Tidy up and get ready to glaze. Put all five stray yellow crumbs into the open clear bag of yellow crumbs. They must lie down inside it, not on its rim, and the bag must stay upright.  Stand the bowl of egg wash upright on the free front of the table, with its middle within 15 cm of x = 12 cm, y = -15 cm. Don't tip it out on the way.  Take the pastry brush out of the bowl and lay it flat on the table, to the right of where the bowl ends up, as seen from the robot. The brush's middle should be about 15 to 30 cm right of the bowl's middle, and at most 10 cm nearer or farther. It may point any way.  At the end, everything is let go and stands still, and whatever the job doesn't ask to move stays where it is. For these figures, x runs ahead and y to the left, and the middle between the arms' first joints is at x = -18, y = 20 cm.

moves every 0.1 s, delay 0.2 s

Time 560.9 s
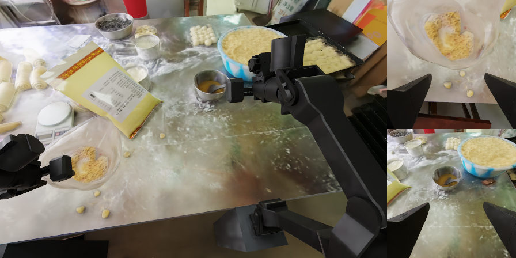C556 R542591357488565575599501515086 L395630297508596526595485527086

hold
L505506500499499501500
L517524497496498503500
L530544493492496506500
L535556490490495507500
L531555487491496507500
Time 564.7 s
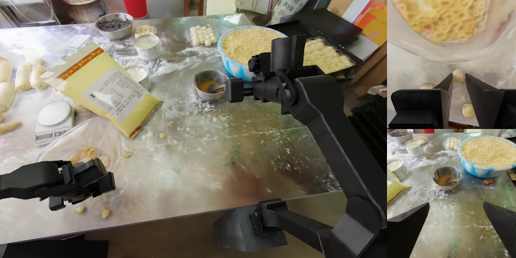C556 R542591357488565575599501515086 L410657292495599513594500535008

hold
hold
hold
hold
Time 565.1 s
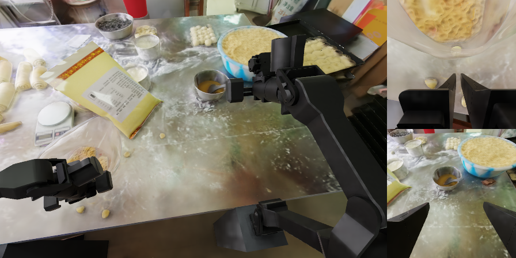C556 R542591357488565575599501515086 L410654291495599513594500535008

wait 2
L500501500503500500538
L500504500505500501538
L500505499505500502524
L500504499504500502500
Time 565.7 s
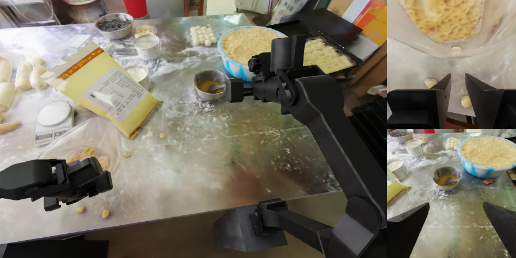C556 R542591357488565575599501515086 L410654291495599515594500535033

L499505500504499502500
L498506500504499502500
L499505499504500502500
L499505500505500502500
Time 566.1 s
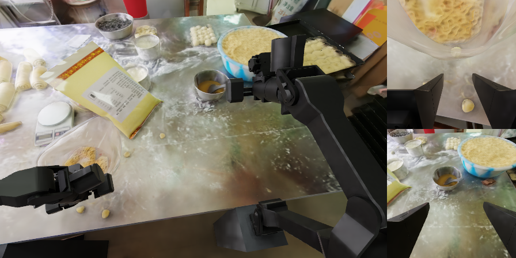C556 R542591357488565575599501515086 L410656291492597522593500536046

L499505500505500502500
L499505500504500502500
L500505499504500502500
L499505499504499502500
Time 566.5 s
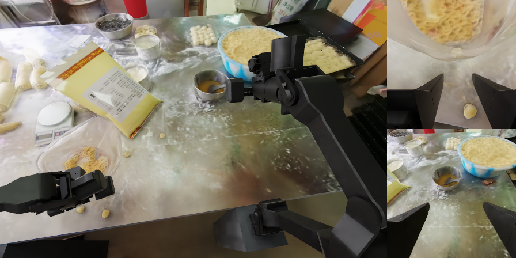C556 R542591357488565575599501515086 L409658291490596528594500535046

L499504499504500502500
hold
hold
hold
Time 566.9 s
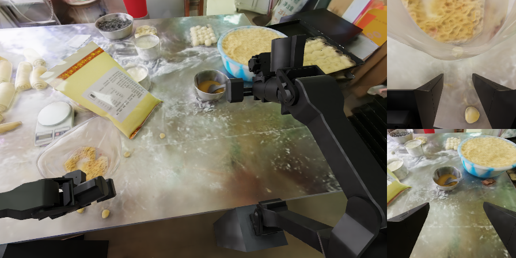C556 R542591357488565575599501515086 L409659291488594532594500535046

hold
L496505511
L490514529
L487516535
L493509519
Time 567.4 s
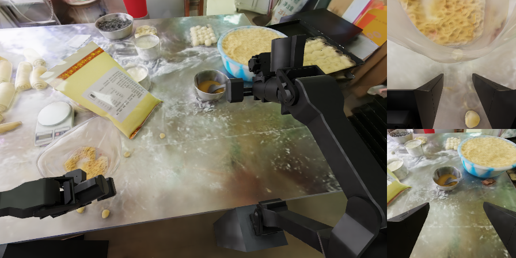C556 R542591357488565575599501515086 L408661296488594532594500535046

L499500503
hold
hold
hold
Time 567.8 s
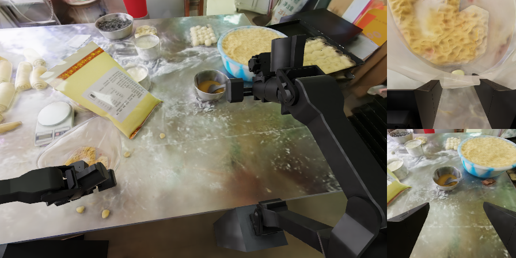C556 R542591357488565575599501515086 L406663300488594532594500535046

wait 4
L500501500500500500463
L499501500500500500463
L501499498500500499477
L500499498500500500492
L501499499500500500493
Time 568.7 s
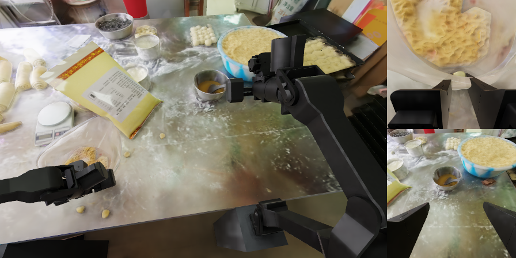C556 R542591357488565575599501515086 L405663301488594532594500535017

L501499499500500500493
hold
hold
hold
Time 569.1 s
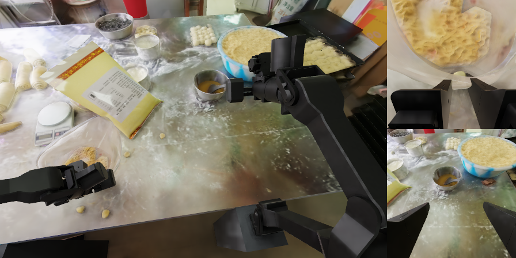C556 R542591357488565575599501515086 L405663300487594532594500535017

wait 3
L504494491
L512484474
L514481468
L508489482
L501498497
hold
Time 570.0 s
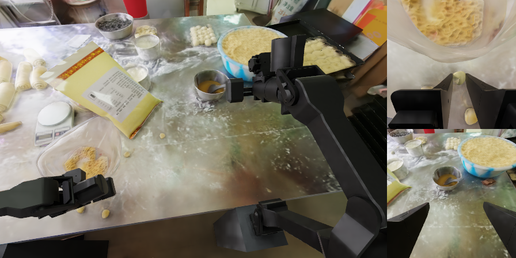C556 R542591357488565575599501515086 L409658291488594532594500535017

hold
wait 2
L494493510499500498490
L482477534500499494490
L471465550502499492490
